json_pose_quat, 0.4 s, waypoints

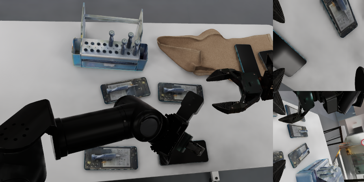R 459 -139 149, -1 96 -28, 97 -7 -25, 94. L 340 -92 45, 14 -47 -87, -65 -71 28, 94. Camera 152 207 889, 38 -16 -91, -6 -99 15
{"right": {"position": [0.459, -0.139, 0.149], "rotation": [0.478, -0.635, -0.488, -0.361], "gripper": 0.094}, "left": {"position": [0.340, -0.092, 0.045], "rotation": [0.207, 0.912, -0.321, 0.150], "gripper": 0.094}}

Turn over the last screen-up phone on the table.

{"right": {"position": [0.450, -0.135, 0.168], "rotation": [0.542, -0.603, -0.430, -0.398]}, "left": {"position": [0.311, -0.094, 0.042], "rotation": [0.179, 0.816, -0.527, 0.155]}}
